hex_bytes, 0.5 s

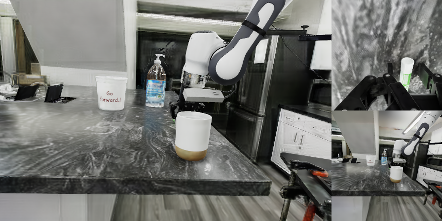R 85 210 740, -8 96 25, -96 0 -27, 41. Camera 225, 2 21 98, 100 -7 0

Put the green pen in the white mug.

8017FF7F58178057FCFFF
